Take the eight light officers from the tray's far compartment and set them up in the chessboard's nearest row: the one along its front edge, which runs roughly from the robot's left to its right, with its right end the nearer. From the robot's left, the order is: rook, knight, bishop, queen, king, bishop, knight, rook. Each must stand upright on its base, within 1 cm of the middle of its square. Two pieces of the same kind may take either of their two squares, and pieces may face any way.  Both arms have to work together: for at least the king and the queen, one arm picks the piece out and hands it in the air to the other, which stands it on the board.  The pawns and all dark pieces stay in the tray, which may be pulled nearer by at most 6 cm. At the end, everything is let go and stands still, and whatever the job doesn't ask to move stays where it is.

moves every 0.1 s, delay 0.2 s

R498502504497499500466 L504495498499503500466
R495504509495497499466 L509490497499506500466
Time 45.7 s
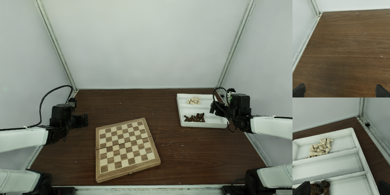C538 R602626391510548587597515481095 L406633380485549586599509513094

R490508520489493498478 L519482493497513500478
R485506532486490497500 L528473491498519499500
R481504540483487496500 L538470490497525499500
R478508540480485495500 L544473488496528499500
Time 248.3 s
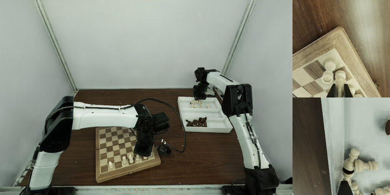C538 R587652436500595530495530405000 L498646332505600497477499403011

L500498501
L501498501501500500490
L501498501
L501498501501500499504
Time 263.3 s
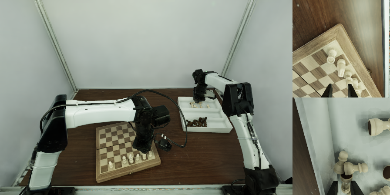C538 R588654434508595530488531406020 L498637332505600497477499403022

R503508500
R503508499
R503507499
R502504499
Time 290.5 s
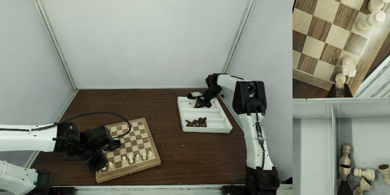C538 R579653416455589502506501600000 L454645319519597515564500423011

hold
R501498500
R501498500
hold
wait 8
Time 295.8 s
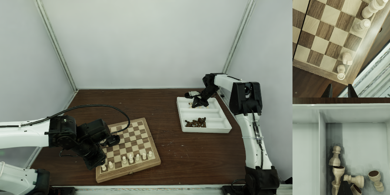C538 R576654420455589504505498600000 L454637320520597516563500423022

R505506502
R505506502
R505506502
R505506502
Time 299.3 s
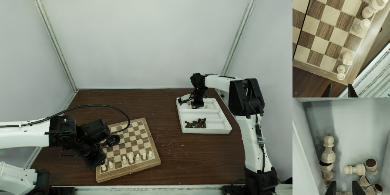C538 R577653418503598521511479597024 L454637320520597516563500423022

R499472507508500500500
R499484504505500500500
R500496501
R500504500
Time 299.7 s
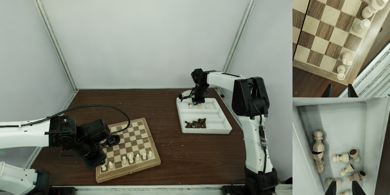C538 R577644420504595530512470595024 L454637320520597516563499423022

R500505499
R500505499
R500505499
R500505499
R499505499
R500505499
R500504499
R500504499
R500504499
R500504499
R500504499
R499504499
R500504499
R500504499
R500503499
hold
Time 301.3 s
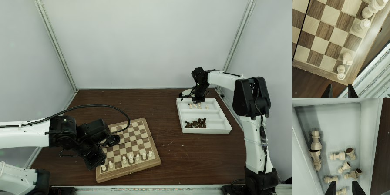C538 R577643421505595531512469594024 L454637320520597516563500423022

hold
hold
R500497498498499503476
R500493498497498505476
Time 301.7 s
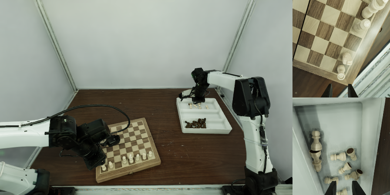C538 R577644421505595530512469594024 L454637320520597516563500423022

R501486495493497511488
R501478495491495516500
R502474495490493521500
R504476491488492524500
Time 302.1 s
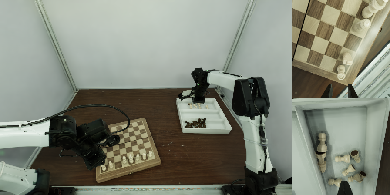C538 R576644420500596526512474596000 L454637320520597516563500423022

R500486485485490526500
R496494482484489527500
R492502481485489525500
R490504482487490523500
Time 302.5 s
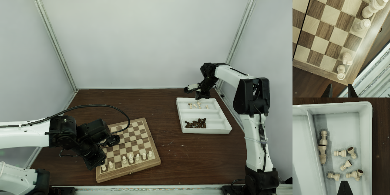C538 R579638420480596517512485598000 L454637320520597516563500423022

R490501486491492518500
R489497491495494514500
R490495494498496510500
R492494497500498508500
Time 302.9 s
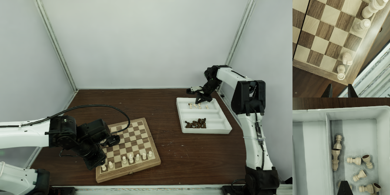C538 R579643416463593502506500600000 L454637320520597516563500423022

R493497498500498507500
R494498497499499506500
R495498498500499505500
R495499499500499505500
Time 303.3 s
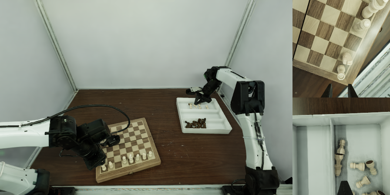C538 R577644416459591500505502600000 L454637320520597516563500423022

R496499499500499504500
R496496500501499504500
R497496499500499504500
R498496499500499504500
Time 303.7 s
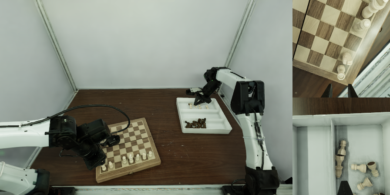C538 R577645415458591500504502600000 L454637320520597516563500423022

R498495499500499504500
R498495499500499504500
R498496499500499504500
R498496499
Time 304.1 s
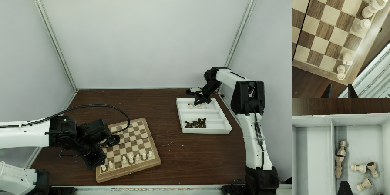C538 R576644415458591500504502600000 L454637320520597516563500423022

R499497499
R500498500
R501499500
R502499500
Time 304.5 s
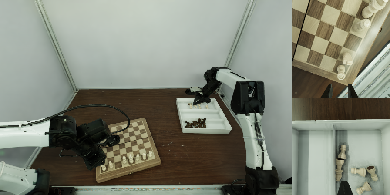C538 R575644415455589500503501600000 L454637320520597516563500423022

R502499500
hold
hold
hold
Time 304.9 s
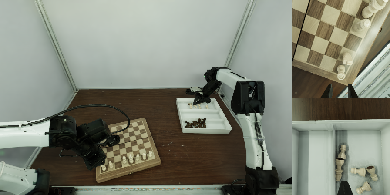C538 R575644415454589500503501600000 L454637320520597516563500423022

hold
R500500500
R501502500
R500505500
R499508499
R497511499
R495513499
R494512502
R493512503
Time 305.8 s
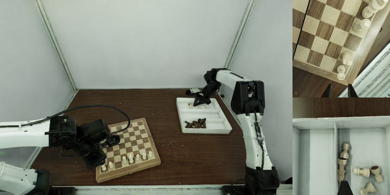C538 R576646414455589498503503600000 L454637320520597516563500423022

R493511504
R491511504
R491510503
R491509502
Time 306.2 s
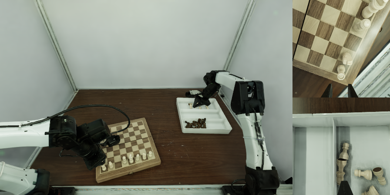C538 R575649415455589499503503600000 L454637320520597516563500423022

R492509502
R494509500
R494509498
R494508495
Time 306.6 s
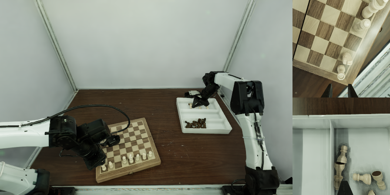C538 R574650415454589500503501600000 L454637320520597516563500423022

R494506494
R494503495
R494497498
R494497497
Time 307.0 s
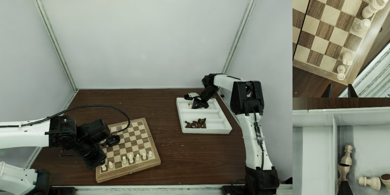C538 R574653414455589498503504600000 L454637320520597516563500423022

R494497497
R494497497
R494497497
R494497497
